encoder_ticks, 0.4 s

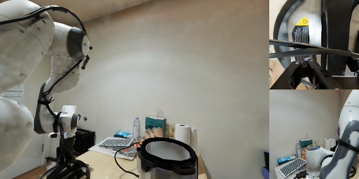R joints 18 27 14 -132 -14 158 -134, 431 292 76, 0 0 -100, -2 -100 0, 55. Camera -28 -304 484, 92 38 7, 38 -93 4
2256,2351,2211,550,1889,3844,524,55

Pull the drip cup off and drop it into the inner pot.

2292,2171,2144,442,1785,3817,689,62
